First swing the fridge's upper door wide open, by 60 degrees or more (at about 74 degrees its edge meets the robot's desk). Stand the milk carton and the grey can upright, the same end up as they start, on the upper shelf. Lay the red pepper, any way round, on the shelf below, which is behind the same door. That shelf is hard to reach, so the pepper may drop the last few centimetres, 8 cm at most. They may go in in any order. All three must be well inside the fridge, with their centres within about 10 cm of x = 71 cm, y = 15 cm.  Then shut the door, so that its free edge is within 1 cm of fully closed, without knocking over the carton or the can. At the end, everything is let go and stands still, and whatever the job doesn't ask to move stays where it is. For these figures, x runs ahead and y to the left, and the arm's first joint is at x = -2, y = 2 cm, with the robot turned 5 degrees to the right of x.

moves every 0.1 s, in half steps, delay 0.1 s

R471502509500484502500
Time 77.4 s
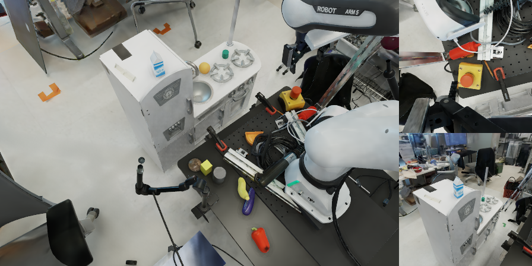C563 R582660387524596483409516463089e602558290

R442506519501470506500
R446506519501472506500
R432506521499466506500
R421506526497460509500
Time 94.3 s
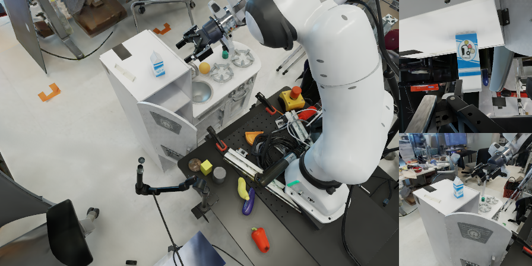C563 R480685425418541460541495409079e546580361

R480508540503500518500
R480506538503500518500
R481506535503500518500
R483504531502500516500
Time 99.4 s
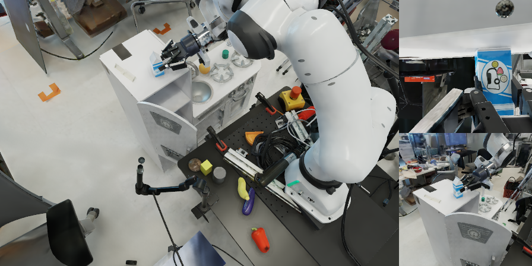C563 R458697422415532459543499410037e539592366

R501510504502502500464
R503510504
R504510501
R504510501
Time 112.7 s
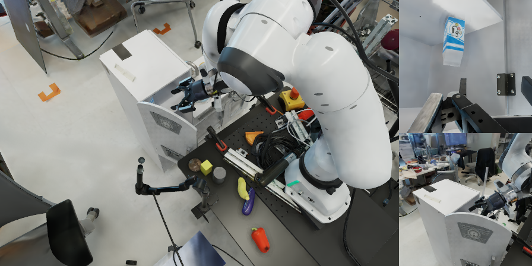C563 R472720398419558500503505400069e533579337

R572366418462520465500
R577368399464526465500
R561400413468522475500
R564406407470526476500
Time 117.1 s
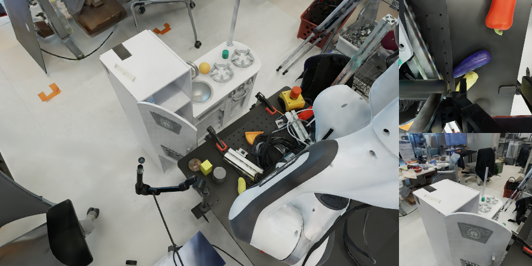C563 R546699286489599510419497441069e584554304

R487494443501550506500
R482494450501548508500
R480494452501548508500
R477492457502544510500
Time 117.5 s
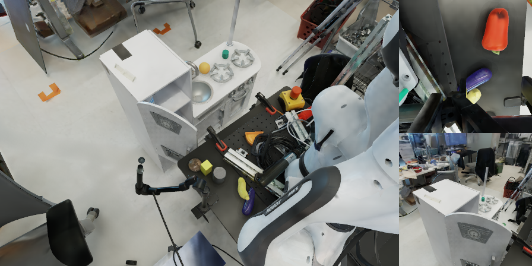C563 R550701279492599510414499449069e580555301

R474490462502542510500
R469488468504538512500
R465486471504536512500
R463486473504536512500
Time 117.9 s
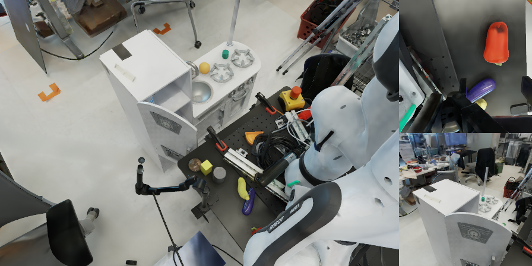C563 R553702275495599511411500455069e578556298

R461488472502534512500
R459488472502534514500
R458486478502532514500
R455484483502530514500
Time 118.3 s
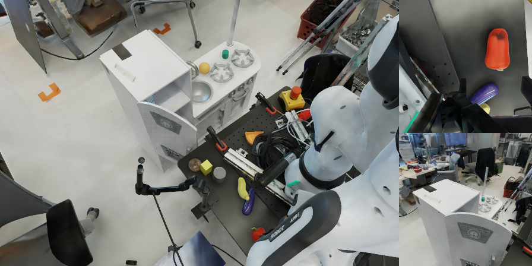C563 R555703272496599510409501458069e576556297

R453484487504528514500
R452482489504528515500
R452482489504528515500
R450482490502526516500
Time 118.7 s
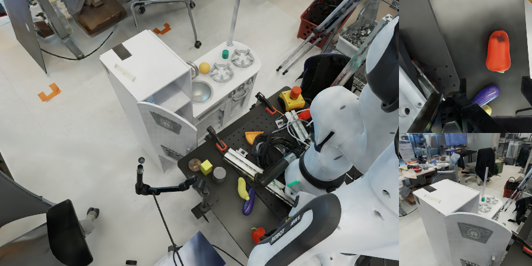C563 R555702272496599511409501459069e576556296

R452486489502526514500
R459490494500526514500
R465494499500526512500
R474498504499526508500
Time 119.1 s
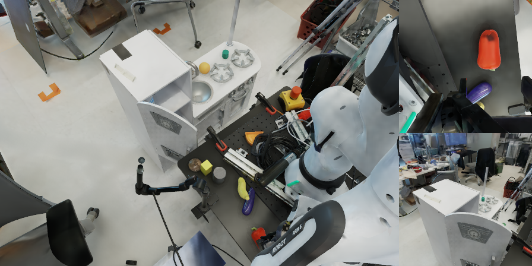C563 R551701270493599512409498459069e576557296

R485500506499526506500
R491500505499524504500
R495502505499522504500
R496500503498518502500
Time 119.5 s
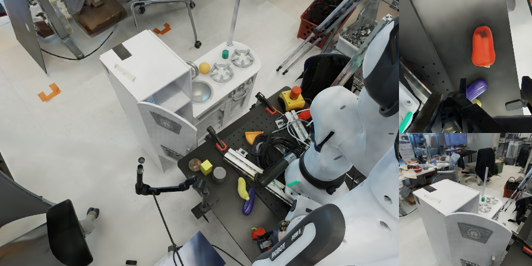C563 R549701270491599513407497464069e575557296

R498500502498514502500
R500500502498510502500
R500500500498506500500
hold
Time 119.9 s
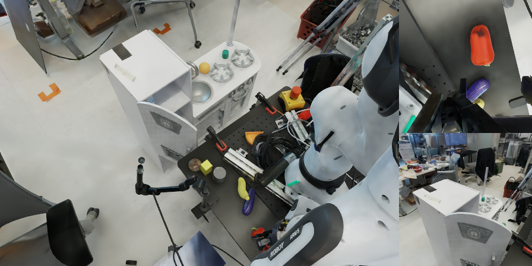C563 R549701270491599513405496470069e575557296

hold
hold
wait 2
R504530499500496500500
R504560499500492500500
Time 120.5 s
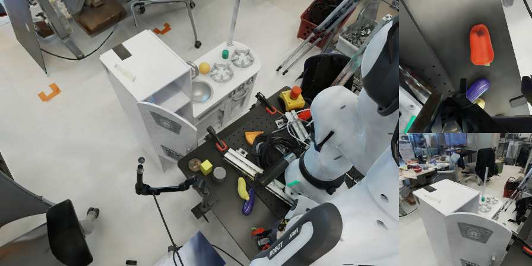C563 R548701271491599513405495470069e574557295

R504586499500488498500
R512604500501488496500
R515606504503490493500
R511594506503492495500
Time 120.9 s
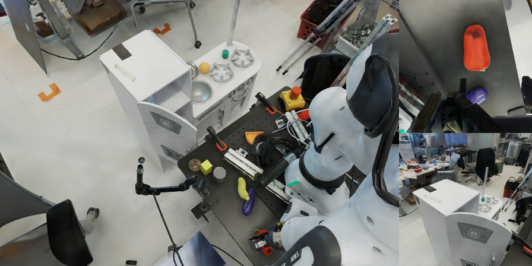C563 R548712270490599511407494465069e569561289

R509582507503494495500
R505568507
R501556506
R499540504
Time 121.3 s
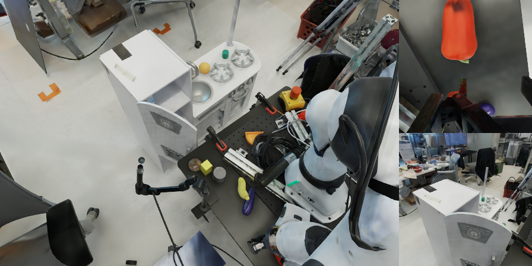C563 R549722270491599513407497463069e565566281

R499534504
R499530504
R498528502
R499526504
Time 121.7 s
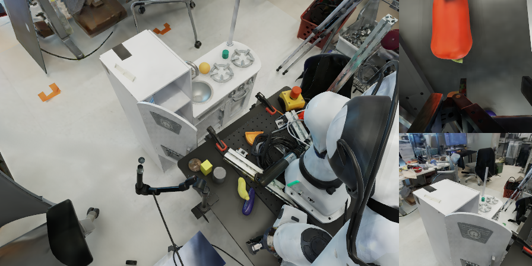C563 R549726270491599513407497463069e565568277

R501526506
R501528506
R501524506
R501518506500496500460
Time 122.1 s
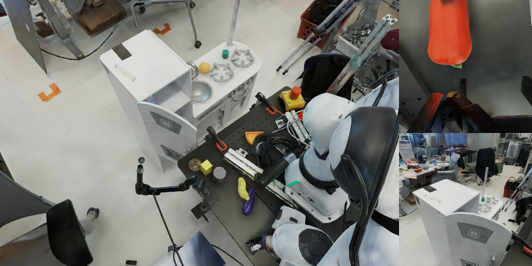C563 R549728270491599513407497463069e566569274

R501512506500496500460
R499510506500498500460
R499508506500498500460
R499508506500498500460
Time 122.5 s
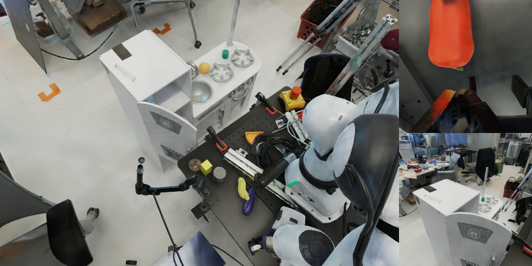C563 R549729270491599513407496463040e567570273

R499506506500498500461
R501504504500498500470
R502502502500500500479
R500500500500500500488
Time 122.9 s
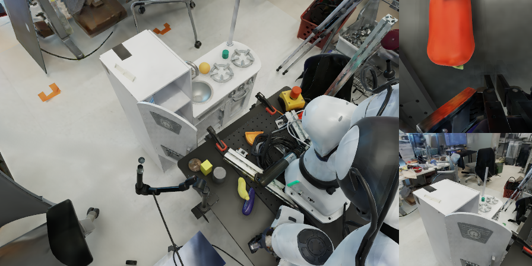C563 R549730271491599513408497462003e568570272

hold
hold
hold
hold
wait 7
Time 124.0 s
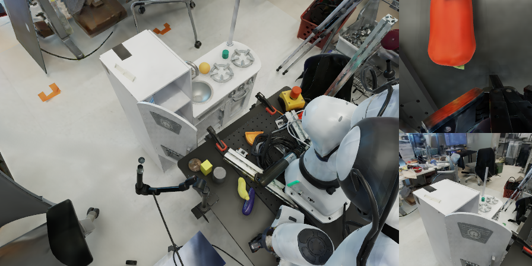C563 R549730271491599513408497462000e568570272

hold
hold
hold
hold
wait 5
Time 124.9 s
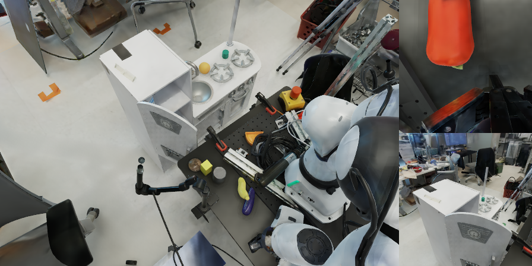C563 R548730271491599513408496462000e567570272

R504480499500500500540
R504462497500500500540
R511434494500502500540
R516412487498506500540
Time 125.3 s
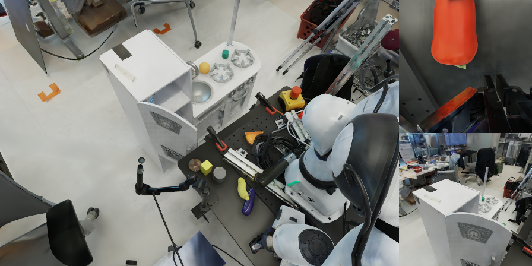C563 R550727271492599514408498461019e566569275

R538400472496510501540
R556398459494512503537
R560418458494510503529
R555442465496506503520
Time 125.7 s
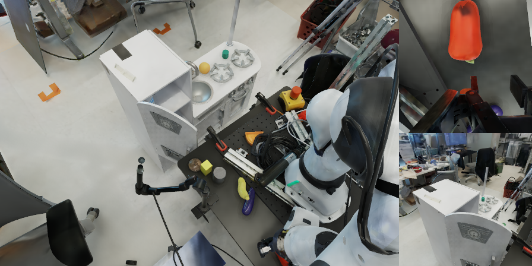C563 R556715266493599512406498465054e567564283

R547464476498506502512
R536476486500506500500
R531484489500508500500
R529486491502508500500
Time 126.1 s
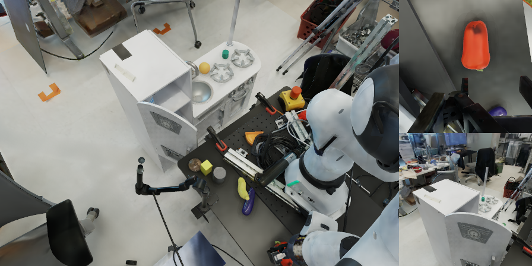C563 R561711262493599511406497466066e572561286

R527484490502506500500
R529484489502506500500
R529484489500506502500
R527486492500506502500
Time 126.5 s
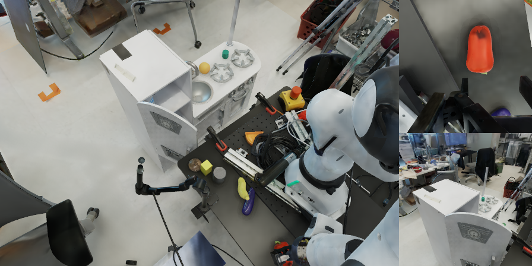C563 R563710261493599511406497467066e572561286

R521486495500506502500e507498503
R518488497502506502500e503498504
R512488498502506502500
R502492502502506502500
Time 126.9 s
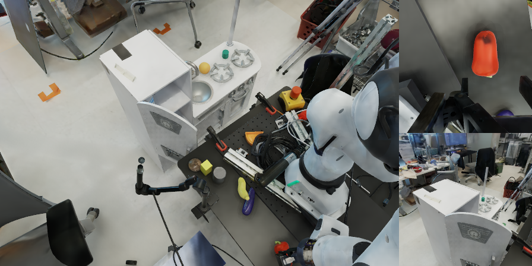C563 R566709260494599510405497468066e573561286

R500494502
R500496502
hold
hold
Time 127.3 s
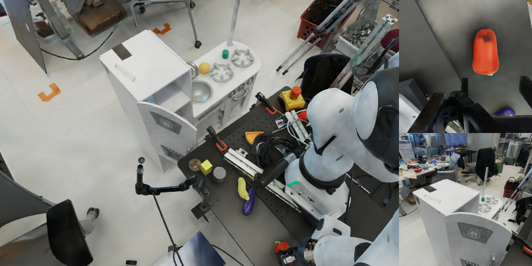C563 R566709261493599511405497470066e573561286

hold
hold
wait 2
R500530498
R499558496
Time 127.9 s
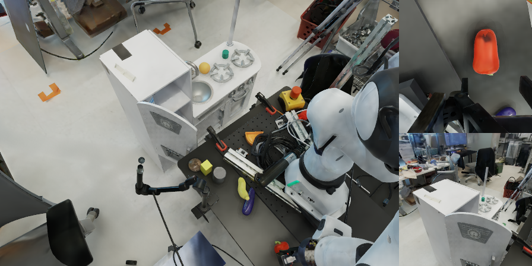C563 R566709260493599511405497470066e572562285

R504570497
R515582504
R516582510
R512574510
